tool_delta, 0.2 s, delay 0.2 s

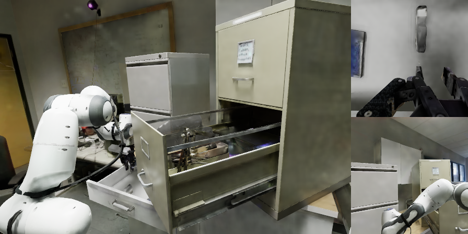R -311 579 1068, -5 100 -2, -88 -3 47, 37. Camera 589, -1 24 97, 100 5 0

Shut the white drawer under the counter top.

R563524461515482503474
